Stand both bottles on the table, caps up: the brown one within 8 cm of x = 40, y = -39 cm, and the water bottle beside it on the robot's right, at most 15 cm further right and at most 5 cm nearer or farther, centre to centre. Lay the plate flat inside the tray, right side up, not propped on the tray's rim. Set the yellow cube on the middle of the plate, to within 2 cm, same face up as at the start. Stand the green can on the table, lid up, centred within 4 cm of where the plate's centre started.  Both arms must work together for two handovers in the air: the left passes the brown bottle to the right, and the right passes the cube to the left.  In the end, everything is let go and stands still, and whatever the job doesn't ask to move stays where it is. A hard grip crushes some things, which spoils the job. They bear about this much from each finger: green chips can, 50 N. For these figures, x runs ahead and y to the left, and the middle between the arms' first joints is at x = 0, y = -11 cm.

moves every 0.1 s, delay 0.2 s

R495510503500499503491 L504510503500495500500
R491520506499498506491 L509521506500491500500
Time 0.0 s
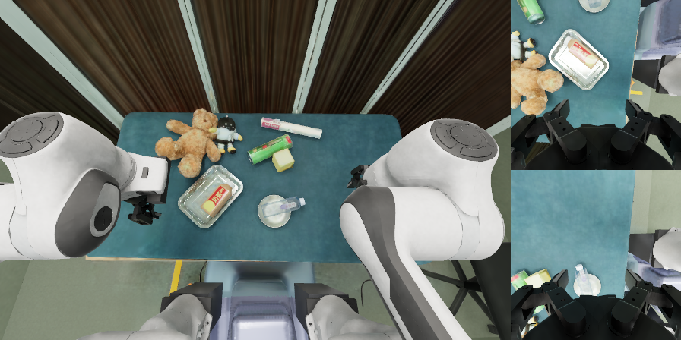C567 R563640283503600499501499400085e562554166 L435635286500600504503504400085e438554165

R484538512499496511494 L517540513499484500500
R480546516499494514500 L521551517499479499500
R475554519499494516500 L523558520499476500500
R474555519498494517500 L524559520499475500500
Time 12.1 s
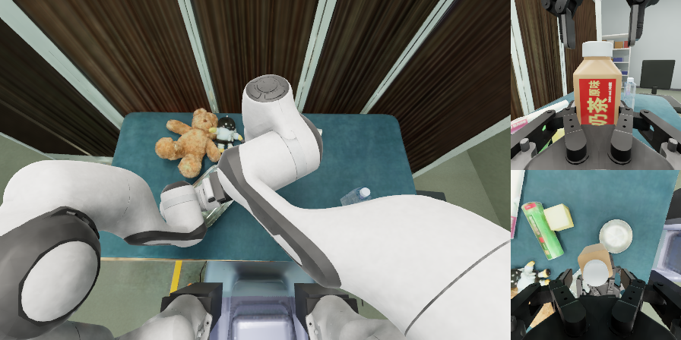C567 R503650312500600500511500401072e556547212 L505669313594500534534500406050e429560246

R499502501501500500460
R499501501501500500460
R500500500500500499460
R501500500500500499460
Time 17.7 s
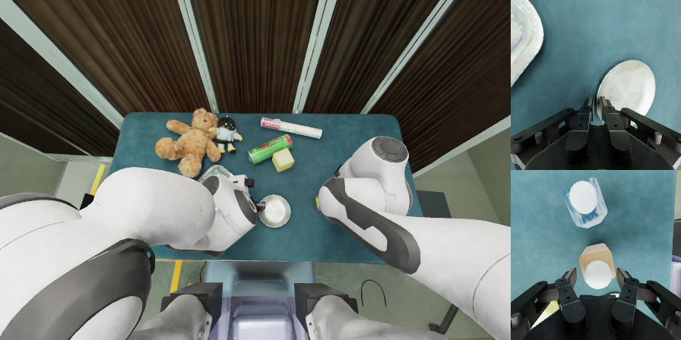C567 R566680302500600500486500401061e565546208 L500712293539592500592461500010e446560247

L500502500500499500492
L500501500500499500492
hold
hold
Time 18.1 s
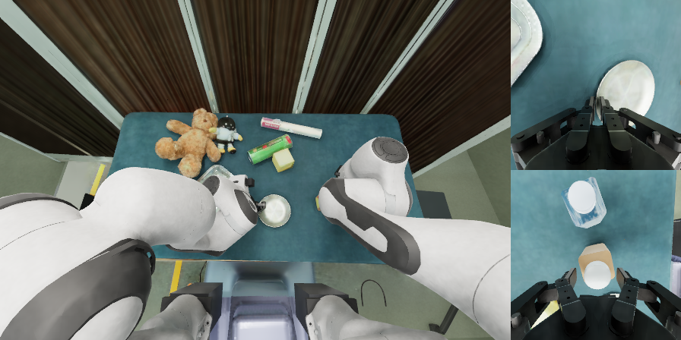C567 R566680301500600500486500401061e565546208 L500712293539592500592461500008e446560247

hold
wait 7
R499493501500500500524 L500495500500498499492
R499486501500501500524 L500489500500496498492
R494482506501505502521 L497476501501493496493
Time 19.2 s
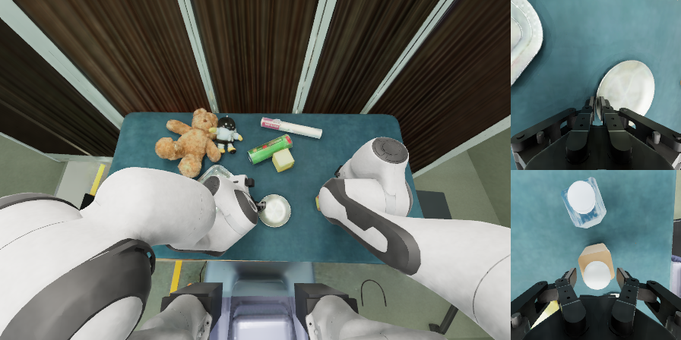C567 R566679301500600501486501401062e566546207 L500712293539592500592461500008e446560246

R490485511502509503512 L495466500501491494493
R480499521503515505500 L485458500502490493494
R473509528504519507500 L476456501502490493494
R468518535506522508500 L461461503502489493495
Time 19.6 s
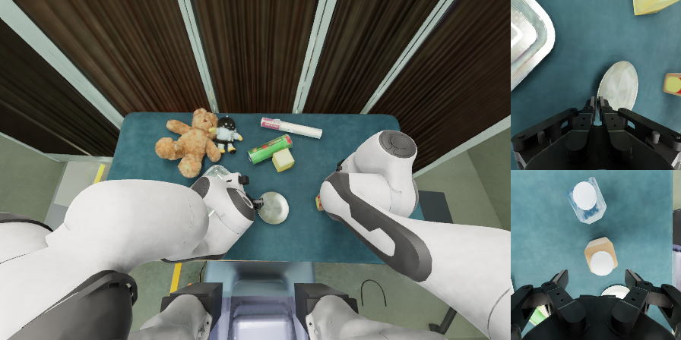C567 R563673305497600504476503403085e565546205 L498702294544590506589456510005e445555237

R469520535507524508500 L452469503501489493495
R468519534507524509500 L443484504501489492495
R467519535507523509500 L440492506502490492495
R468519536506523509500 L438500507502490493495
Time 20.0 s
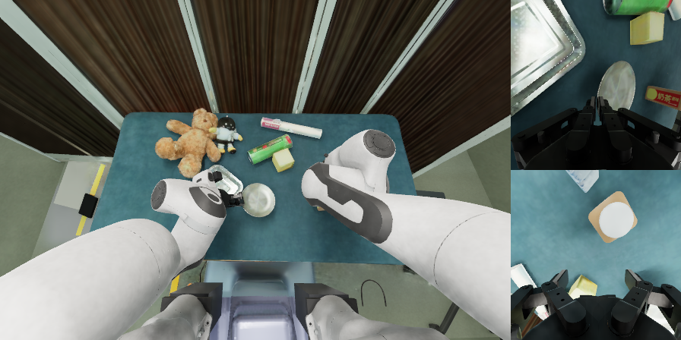C567 R551680318488598515444506417085e562548218 L481689296550585516582447523005e447548215

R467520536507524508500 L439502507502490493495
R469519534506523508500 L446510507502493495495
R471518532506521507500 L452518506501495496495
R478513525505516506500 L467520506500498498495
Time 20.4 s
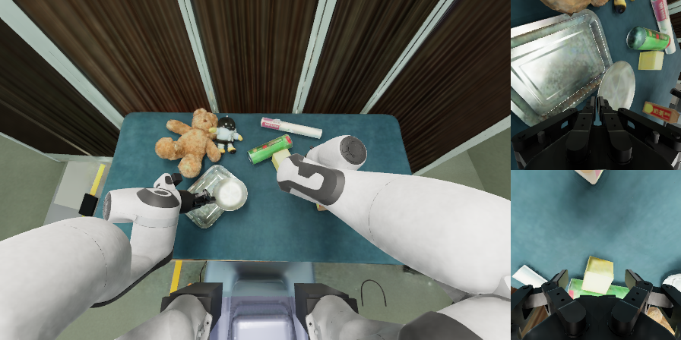C567 R538687332484594530419504442085e555552232 L455689298555580526572439533005e441547216

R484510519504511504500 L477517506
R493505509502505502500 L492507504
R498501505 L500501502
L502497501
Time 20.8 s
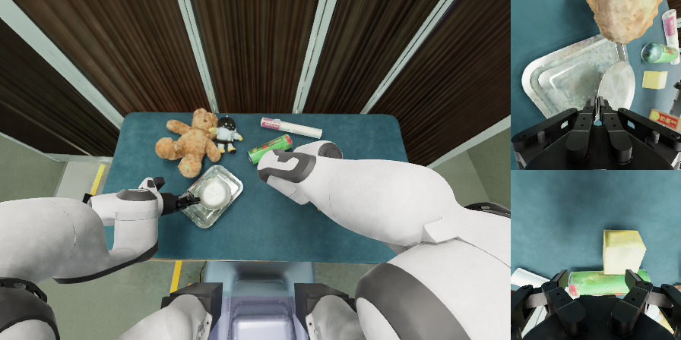C567 R530692340484591539408501461085e551558243 L441697299556578528570437535005e431550225

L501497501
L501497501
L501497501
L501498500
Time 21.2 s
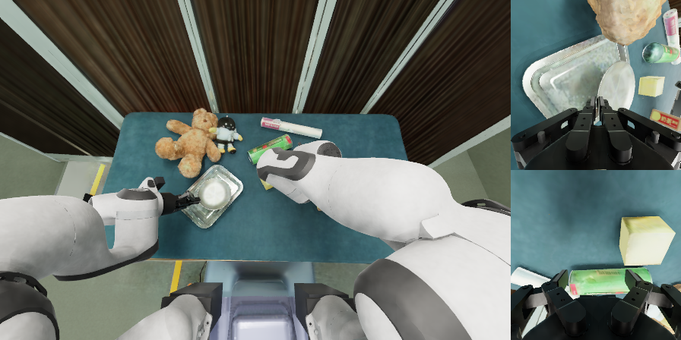C567 R530692341484591539408501461085e551558244 L441697300556578528570438535005e430550226

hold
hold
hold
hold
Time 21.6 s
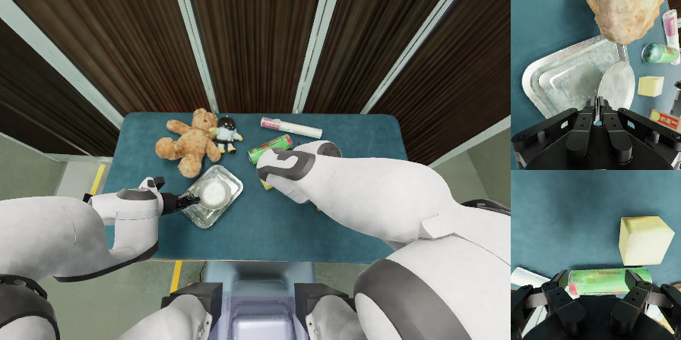C567 R530692341484591539408501461085e551558243 L441697300556578528570437535005e430550226

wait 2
R495500494 L498504502501500499495
R491499488500498500500 L496508503
R484498476500497500500 L492516506501499497495
R481496470500496500500 L489521508501500497495
R479497467500495500500 L489522509
R478498468500495500500 L491521508501500498495
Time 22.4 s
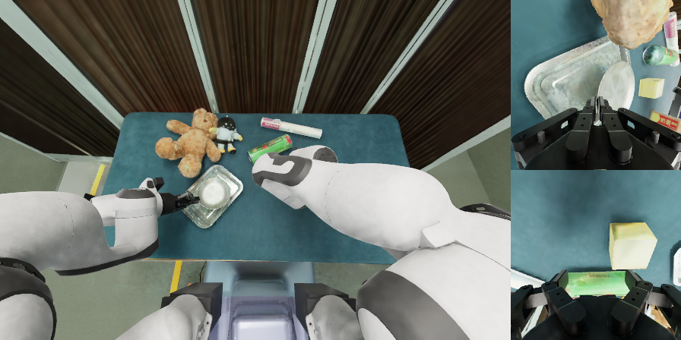C567 R525692335482591538409500458085e550557241 L440700301558576529568435535005e426552230

R483507477501497500500 L495516505
R487515485501498500500 L497514502
R493526498 L498510501
R496532505e524528546 L499507501
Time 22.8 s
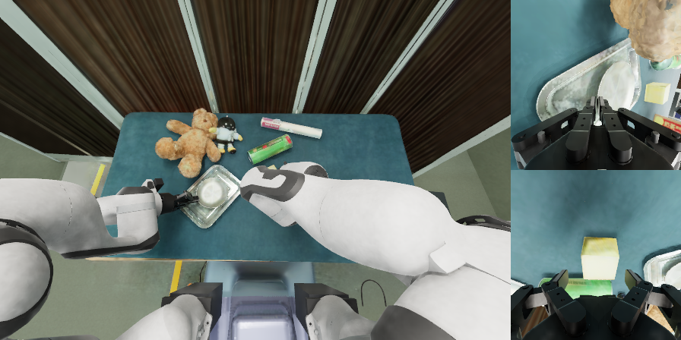C567 R516693323480591537412500453085e552556240 L437708303560574530566433534005e419557238

R497529507 L499504501500500501514
R495523504 L499503500500500500510
R497511505501500500460 L500502500500500500509
R498507504500500500460 L500502500
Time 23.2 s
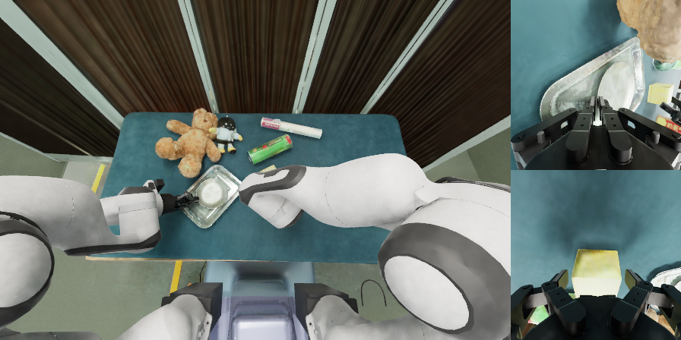C567 R514706323480591537412500452085e560566255 L437710304560574530566433534011e417559240

R500502502500500500460 L499502500
R499500501500500500460 L499502500
R499500500501500500460
R500500500500500500460
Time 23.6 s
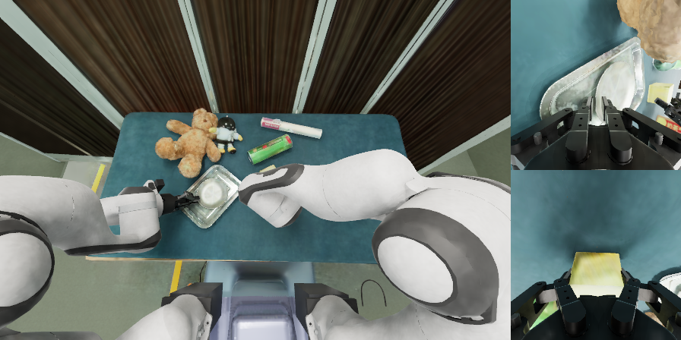C567 R514708325480591537412500452062e560569258 L437710304560574530566433534015e417559240

R500500500500500500460
R500499500500500500460
hold
R500495499 L498497499
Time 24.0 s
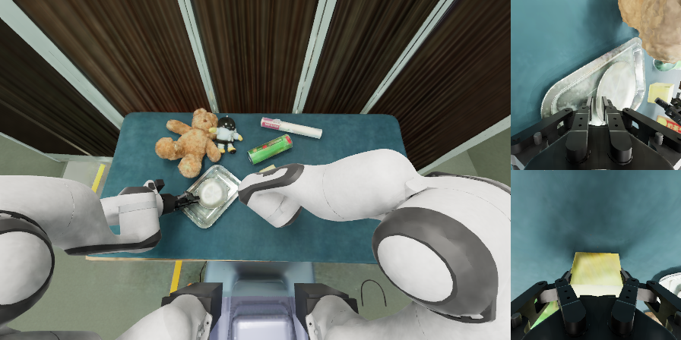C567 R514708325480591537412500452061e560569258 L436710304560574530566433534015e417559240

R501491498 L496493498
R500483497500498500490 L498484499496499500500
R499478496500497500490 L504477500493498499500
R497475495500493500490 L519472506486496499540
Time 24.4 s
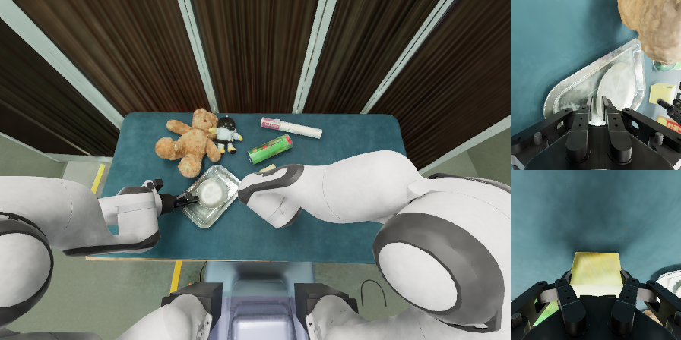C567 R514706324480591537412500452061e559567256 L435709303559575530566433535015e418558239

R495475495500489500490 L530472511481494499540
R494475495499486500490 L538472515477494500540
R497485498499491500490 L523481511486495500540
R495485497499490500490 L524481511484495499540
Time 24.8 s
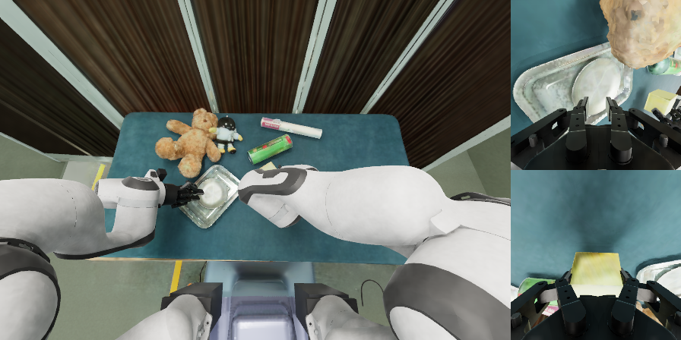C567 R512696323476591535419501441061e556558245 L444699307559579518562442552032e426553233

R493484497500485500490 L532477512478492498540
R492476497500483501490 L546468522473492498531
R489478496500483500490 L547466524473492499522
R485487493499483500490 L541472518473492499513
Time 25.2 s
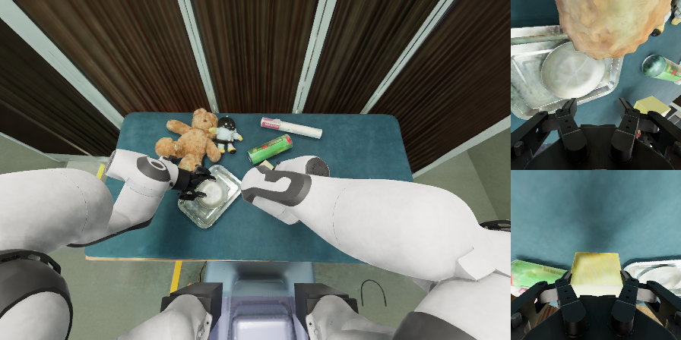C567 R509688322469591529432500427061e554554236 L457689313560580502554458572068e430553233

R481494493499484500490 L537474519475492499500
R480496494500485500490 L538473519477493499500
R483499495500488500490 L529479513482495499500
R487501496500492500490 L519485510487496499500
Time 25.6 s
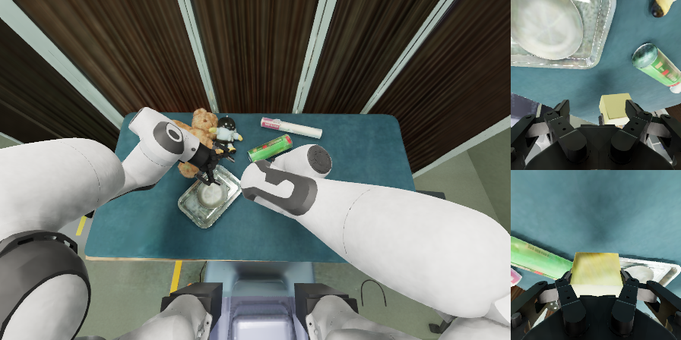C567 R502683319463591521452500412061e554551230 L475677321563575480543487589085e431556239

R495500500500496500490 L507494504494498500500
L503498500
hold
hold
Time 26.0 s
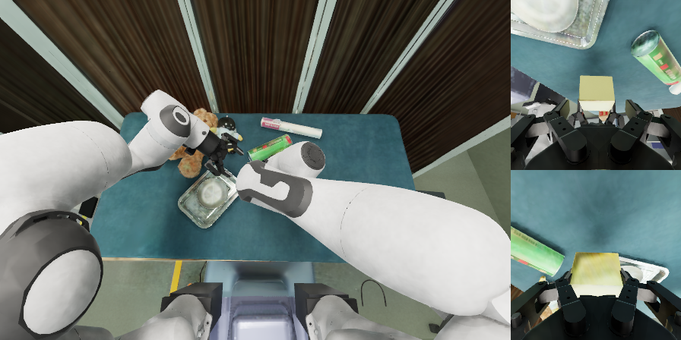C567 R498683317461591517461500408061e554551230 L482672325565571472539500592085e431559244

hold
hold
hold
hold
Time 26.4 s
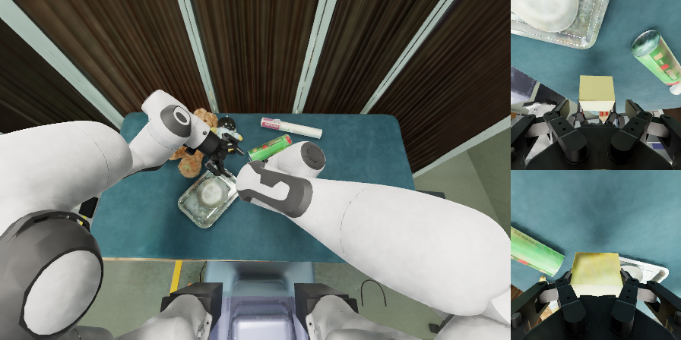C567 R498683318462591517461500408061e554551230 L482672325565571472539500592085e431559244

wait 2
L504504498
L508509496
L515516493
L520520493
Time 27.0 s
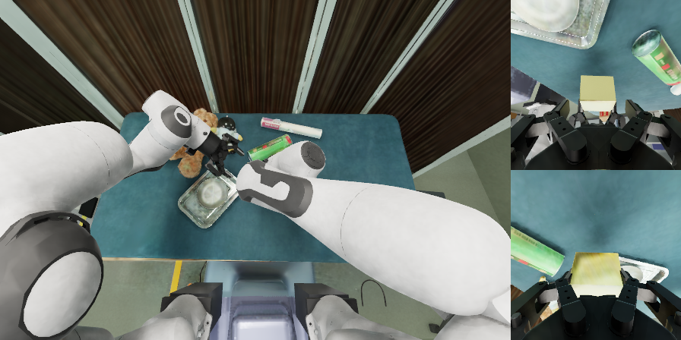C567 R498683318462591517461500408060e554551230 L483673324564571472540501592085e431559244

L519519494
L516516495
L509509497500499499460
L506506498500500499460
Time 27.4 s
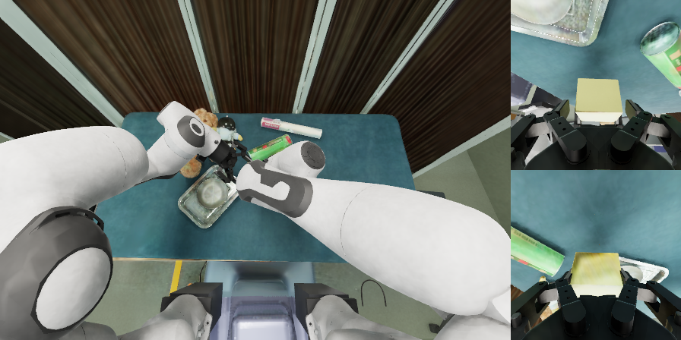C567 R498683318462591517461500408060e554551230 L490680321564571472540501592085e433560247

L503502500500500499460
L502501501500500499460
L502500500500500499460
L501501500500500499460
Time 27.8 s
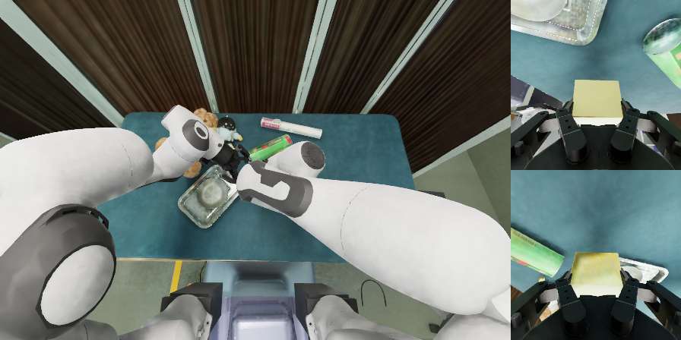C567 R498683317462591516461500408060e554551230 L491682320565571472539500592061e433561248

R499499501500500500525 L501501500500500499460
R499499500500500500525 L501501499500500500460
R499499500500500500525
R501500499500500500518
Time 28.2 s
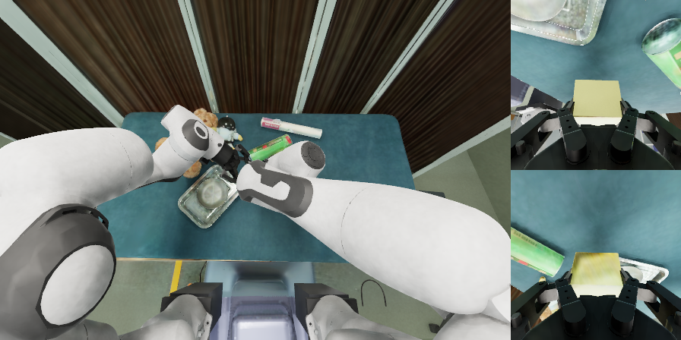C567 R498683318462591517461500408064e554552230 L491682320565571472539500592060e433561248

R502502498500500500509
R502501499
hold
hold
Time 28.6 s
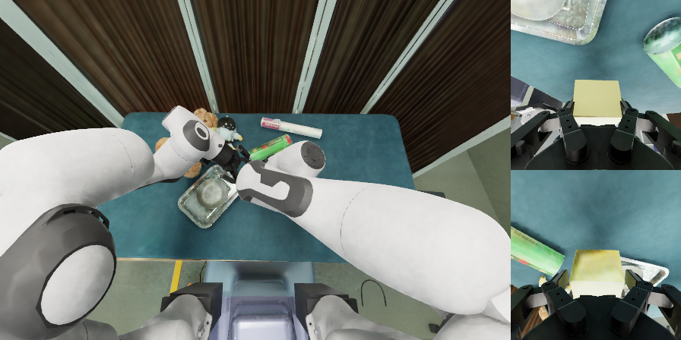C567 R498683318461591517461500408085e554551230 L492682320565571472539500592060e433561248

hold
R502495498 L494499502500499500490
R504490497 L488499504
R509485500500498501500 L478499503500492500490
R512484504499496501500 L474500500500487500490
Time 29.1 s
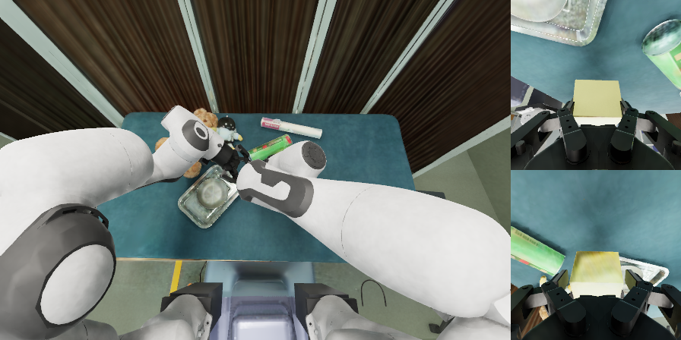C567 R499682318461591517461501408085e554551229 L490682321565571473538500592060e433560247

R517492517499491502500 L472500493500480500490
R518500527500487503500 L474500488500476500490
R520510537499485505500 L475502487501473500490
R520514541499482505500 L475504487502473500490
